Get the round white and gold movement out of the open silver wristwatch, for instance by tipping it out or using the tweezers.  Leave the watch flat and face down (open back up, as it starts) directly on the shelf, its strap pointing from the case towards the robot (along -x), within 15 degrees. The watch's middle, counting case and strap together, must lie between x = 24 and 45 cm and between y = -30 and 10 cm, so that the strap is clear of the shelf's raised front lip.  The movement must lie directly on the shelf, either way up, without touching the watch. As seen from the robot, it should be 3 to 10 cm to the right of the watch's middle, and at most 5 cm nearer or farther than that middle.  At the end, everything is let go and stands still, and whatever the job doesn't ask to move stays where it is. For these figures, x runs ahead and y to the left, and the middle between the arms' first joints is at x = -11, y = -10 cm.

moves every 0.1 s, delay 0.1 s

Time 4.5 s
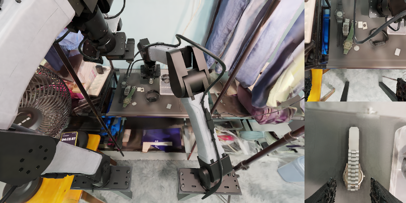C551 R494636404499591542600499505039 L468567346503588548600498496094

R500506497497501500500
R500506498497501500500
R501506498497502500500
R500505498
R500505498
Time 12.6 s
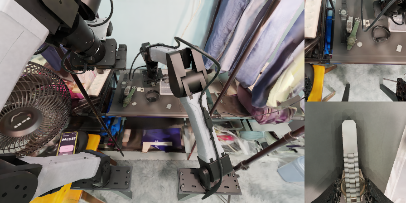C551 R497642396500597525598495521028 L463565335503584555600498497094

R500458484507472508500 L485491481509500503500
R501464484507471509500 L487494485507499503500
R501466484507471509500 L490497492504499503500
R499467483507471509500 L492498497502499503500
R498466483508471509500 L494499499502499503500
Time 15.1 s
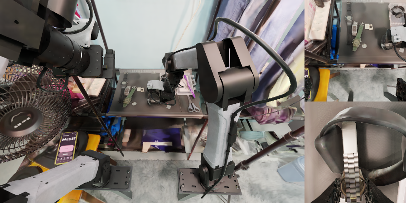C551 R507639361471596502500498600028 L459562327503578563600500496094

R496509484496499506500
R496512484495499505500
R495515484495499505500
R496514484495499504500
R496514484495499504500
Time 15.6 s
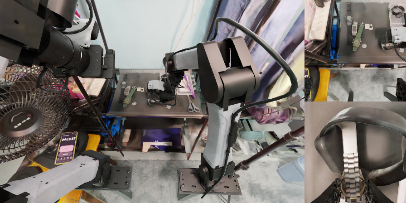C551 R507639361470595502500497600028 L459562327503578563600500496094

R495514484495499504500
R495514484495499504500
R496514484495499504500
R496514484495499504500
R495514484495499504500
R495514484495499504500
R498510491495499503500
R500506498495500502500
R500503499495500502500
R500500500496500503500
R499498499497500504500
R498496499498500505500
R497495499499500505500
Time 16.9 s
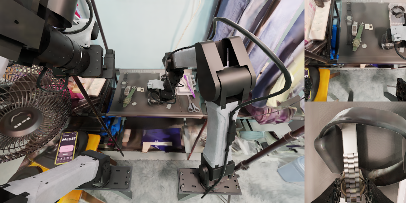C551 R507639362471596499499501600028 L459562327502578563600500496094

R497493500499500505500
R498489501499500506500
R498486502500500506500
R499480501500501506500
R499475499499501505500
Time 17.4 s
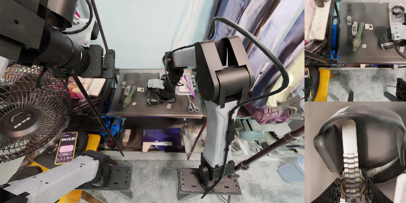C551 R507638363471596499498500600028 L459562327502578563600500496094

R499468497499501505500
R500464495498501505500
R500463492498501505500
R500460492498501505500
R500466492499501505500
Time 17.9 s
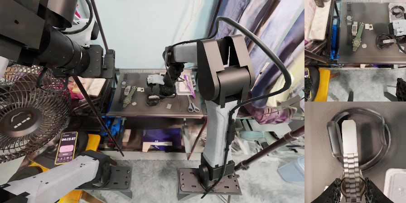C551 R507633364471596499498501600028 L459562327502578563600500496094

R500470492500501505500
R500475491500501506500
R500476493501501506500
R499476494501501506500
R499475494501501506500
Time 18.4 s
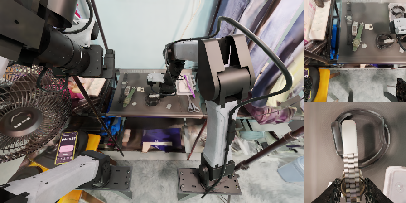C551 R508631364471596497498503600028 L459562327502578563600500496094

R497476495502501506500
R496479496502500505500
R496487498501500504500
R498497498
R499502500
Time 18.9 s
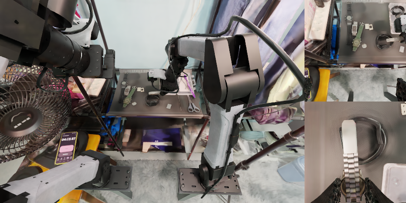C551 R507624362466594499499501600028 L459562327502578563600500496094

R500503502
R500503502
R500503502
R500503502
R500503502
R500503502
R500503501
R500503501
R501503501
R501503500
R501504500
R501504500
R501503500
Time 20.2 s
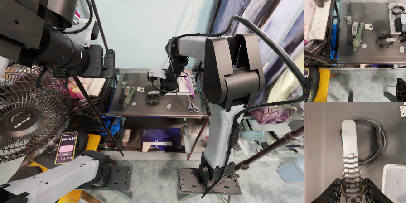C551 R507624362465594498499501600028 L459562327502578563600500496094

R501502500
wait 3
R489501490501498499500
R478502479501497499500
R480502480
R477499476501498500500
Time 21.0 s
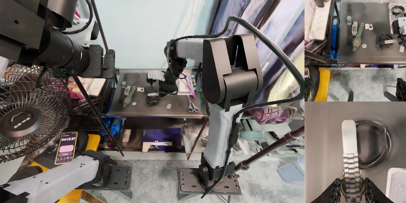C551 R505627360466594495497504600028 L459562327502578563600500496094

R480493482504500500500
R482492483505500501500
R484495485505500501500
R487498489505500500500
R490499492504501500500
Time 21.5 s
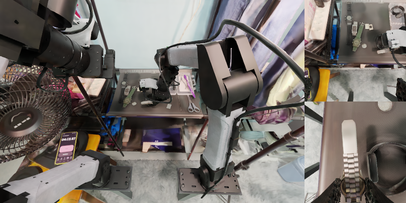C551 R498630352467594493493505600028 L459562327502578563600500496094

R493499495504501500500
R495499497504501500500
R497500498504501500500
R497499498504501500500
R497501498504501500500
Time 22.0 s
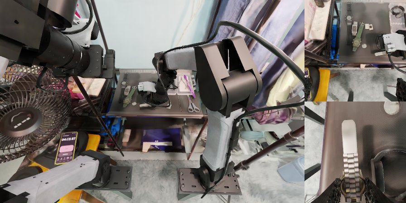C551 R496633351466594493492504600028 L459562327502578563600500496094

R497502497503501500500
R497500497503501500500
R497498497503501500500
R497496497
R497496497
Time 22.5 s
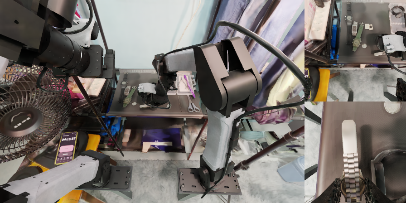C551 R496634351466594495492503600028 L459562327502578563600500496094

R497496497
R497495496
R498495497
R500494499
R501494502
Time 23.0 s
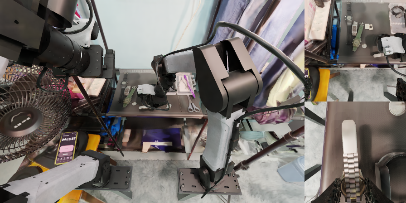C551 R495634350466594495493502600028 L459562327502578563600500496094

R501497502
hold
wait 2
R499505500
R498510500
R498513500
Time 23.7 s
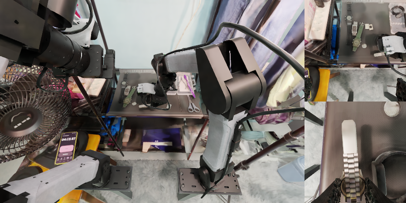C551 R496634350466594497493501600028 L459562327502578563600500496094

R498515500
R498514501
R498515501
R498515503
R499517505497500499500
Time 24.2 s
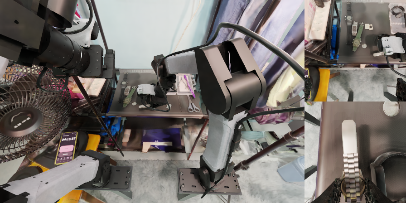C551 R495635351465594499493499600028 L459562327502578563600500496094

R500519507496500498500
R500519510496500498500
R500514511
R499509514
R499507514
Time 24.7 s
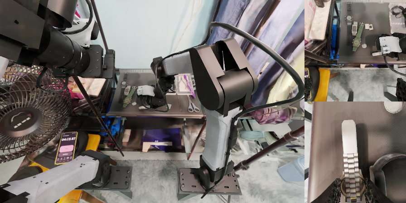C551 R495638352466594497493501600028 L459562327502578563600500496094

R499508515
R501510513
R502510513
R504509512
R504509509
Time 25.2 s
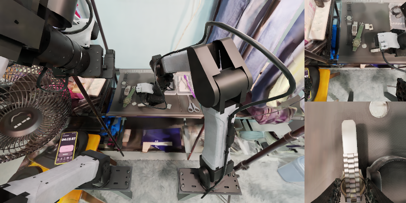C551 R493638357465594499494499600028 L459562327502578563600500496094

R504509505497499499500
R504510502497498499500
R504510501497498499500
R504510501497498499500
R504510501497499499500
R503508501497499499500
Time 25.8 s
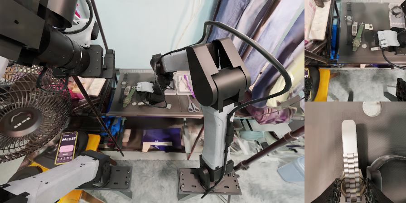C551 R494639358466594498494499600028 L459562327502578563600500496094

R502504500
hold
hold
hold
hold
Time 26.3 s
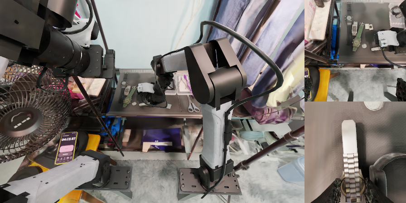C551 R494640358466594497493501600028 L459562327502578563600500496094

hold
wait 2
R499500503
R499500505
R499500505
R500502503
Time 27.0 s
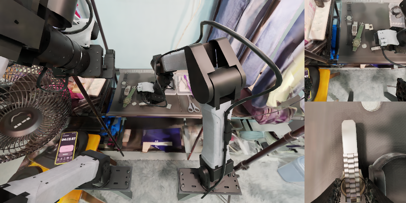C551 R494640359466594497493501600028 L459562327502578563600500496094

R507502498
R513502495499502500500
R520502492
R522502489499502500500
R520498489
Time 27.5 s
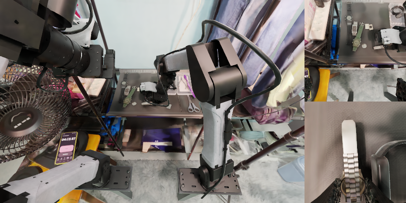C551 R499642359467594496496503600028 L459562327502578563600500496094

R511492494503500502500
R508489496504500502500
R507490497504500502500
R507491497504501502500
R507491498504501502500
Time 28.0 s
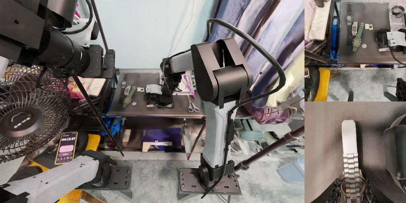C551 R504643357468595494498505600028 L459562327502578563600500496094

R504493498504500502500
R502494500505500502500
R500496500505499502500
R500498500504500502500
R500497500504500502500
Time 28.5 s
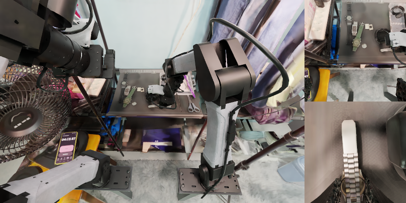C551 R506643357468594495498505600028 L459562327502578563600500496094

R499497500504500502500
R499497500504500501500
R500497500504500501500
R500497500504500501500
R499497500503500501500
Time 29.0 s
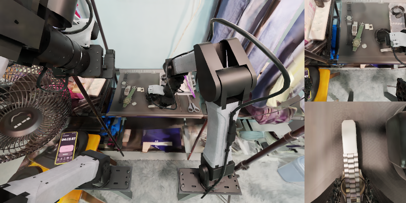C551 R506643357467594497498503600028 L459562327502578563600500496094

R499497500
R500497500
R500497500
R499497500
R499497500
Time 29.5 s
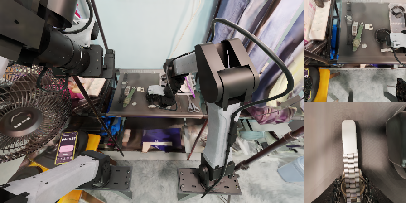C551 R506643357466594498498502600028 L459562327502578563600500496094

R499498500
hold
hold
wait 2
R500501500500500500514
R500502500500500500511
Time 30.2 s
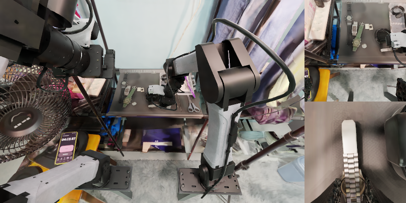C551 R506643357466594498498501600029 L459562327502578563600500496094

R500496499500500500507
R500491499
R500483499500500498500
R500476499499501496500
R501474499498502490500
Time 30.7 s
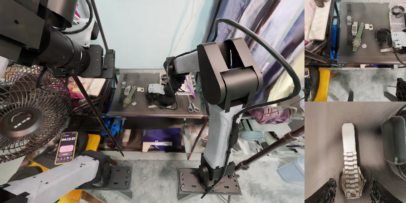C551 R506639357466594499498500600039 L459562327502578563600500496094

R503474501498503484500
R503481498498504477500
R506488495497506472500
R510495494496508469500
R513501495495509468500
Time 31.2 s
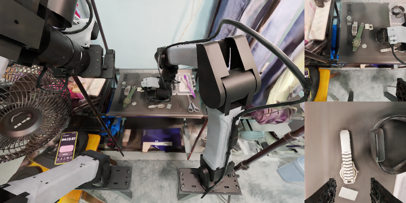C551 R504630358482598502499498600039 L459562327502578563600500496094

R516508495494510466500
R517515494492510465500
R518516493492509465500
R517512494493508466500
R518511494494507468500
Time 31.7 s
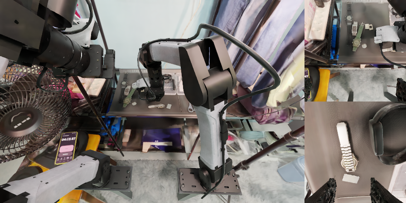C551 R503630359512599500506499600039 L459562327502578563600500496094

R518511493494507469500
R518512492494506473500
R517512493495504476500
R515511493495503482500
R513511495496501486500
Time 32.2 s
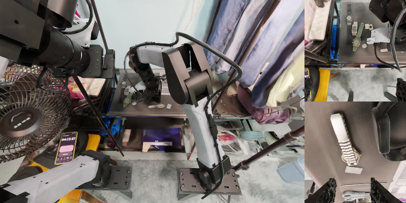C551 R505632358534594496513500599039 L459562327502578563600500496094

R511510496497500488500
R510509497497500489500
R510510496496500490500
R509510496496499490500
R509510496496499490500
